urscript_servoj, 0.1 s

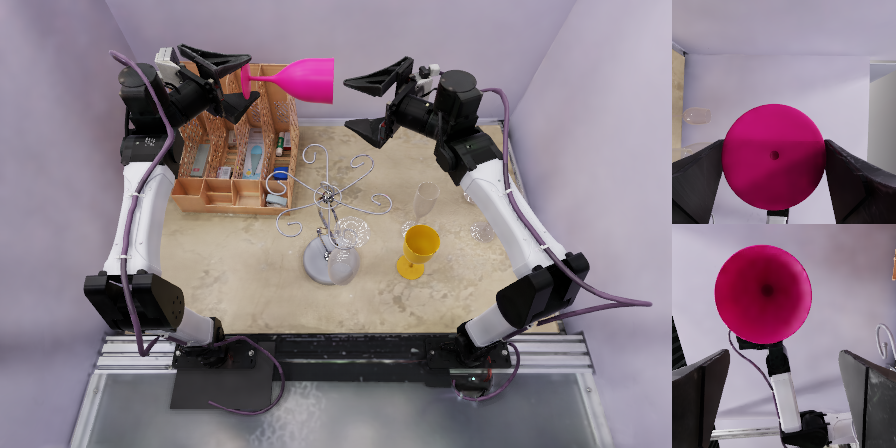R joints 22 89 95 -10 -33 91, 374 -20 455, 57 82 -6, -8 -2 -100, 88. L joints 2 86 93 -7 41 -89, 424 182 473, 78 -62 -1, 0 -2 100, 75. Camera -161 11 951, 49 0 -87, 0 -100 0
servoj([0.3805, 1.5612, 1.6582, -0.1670, -0.5820, 1.5804]) # right
rq_move(2) # right
servoj([0.0369, 1.5030, 1.6278, -0.1285, 0.7089, -1.5597]) # left
rq_move(39) # left

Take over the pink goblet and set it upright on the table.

servoj([0.3826, 1.5578, 1.6822, -0.1378, -0.5713, 1.5718]) # right
rq_move(0) # right
servoj([0.0378, 1.5045, 1.6287, -0.1388, 0.7044, -1.5645]) # left
rq_move(156) # left
